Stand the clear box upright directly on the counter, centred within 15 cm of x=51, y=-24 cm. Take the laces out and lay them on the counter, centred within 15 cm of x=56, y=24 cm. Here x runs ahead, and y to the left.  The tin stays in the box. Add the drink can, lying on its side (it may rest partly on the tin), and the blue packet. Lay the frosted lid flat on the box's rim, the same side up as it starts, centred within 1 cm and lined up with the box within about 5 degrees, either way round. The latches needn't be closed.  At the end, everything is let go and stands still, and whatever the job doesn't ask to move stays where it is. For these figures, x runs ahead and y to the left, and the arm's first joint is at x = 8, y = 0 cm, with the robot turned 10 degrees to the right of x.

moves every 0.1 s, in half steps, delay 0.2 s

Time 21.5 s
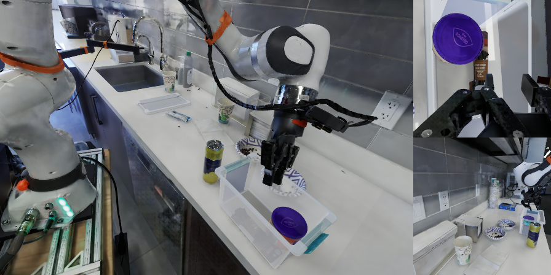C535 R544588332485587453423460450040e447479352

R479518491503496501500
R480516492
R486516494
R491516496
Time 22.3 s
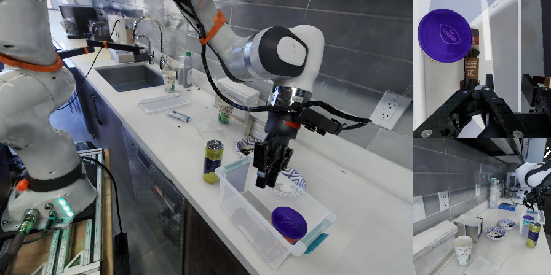C535 R541589330484587453424459450039e444478352

R497508499
hold
hold
R502498504
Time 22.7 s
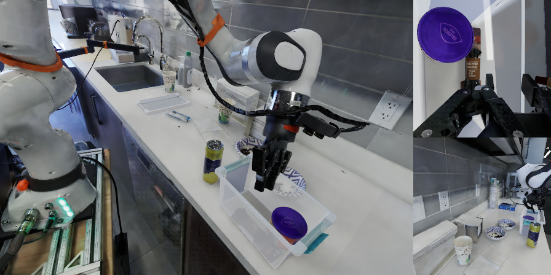C535 R540591330485587454424460449039e444478352

R502500504
hold
hold
hold
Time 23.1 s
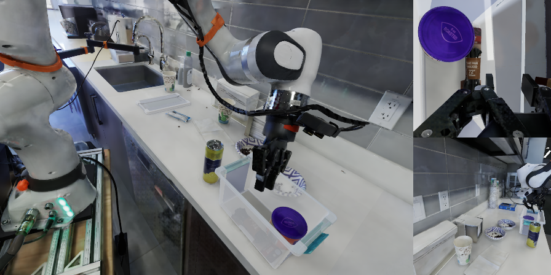C535 R540590330485588454425460448039e444478352

hold
R500528500498500501500
R501556497
R503580496496498497500
R505596493494500497500
R505598493494502497500
R505594493494504497500
